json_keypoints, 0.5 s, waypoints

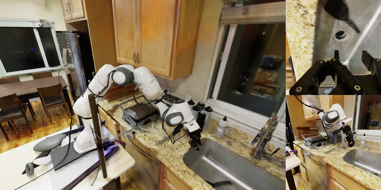R 473 -582 397, 19 -43 -88, 97 22 10, 45. Camera -226 -831 1089, 58 69 -44, 76 -65 0
{"arm": {"points": [449.8, -530.1, 502.2, 441.1, -589.3, 393.2, 504.1, -575.1, 399.9]}}

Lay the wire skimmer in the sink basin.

{"arm": {"points": [422.0, -390.5, 548.5, 439.1, -448.5, 439.8, 482.1, -399.4, 440.0]}}
